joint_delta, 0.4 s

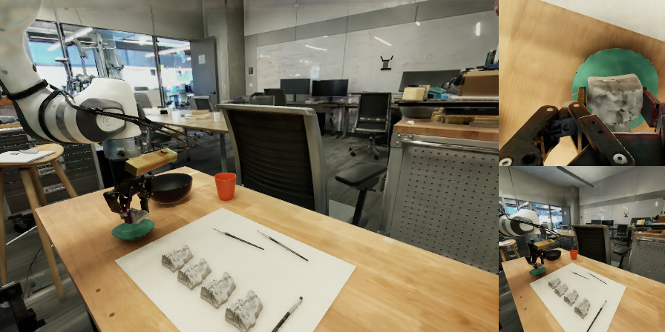R joints 0 18 17 -138 -12 156 -81, 473 162 60, 2 0 -100, -95 -31 -2, 50. Camera 240 -468 387, 70 64 -31, 67 -74 -2

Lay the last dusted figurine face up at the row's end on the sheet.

R561472439483565487926460
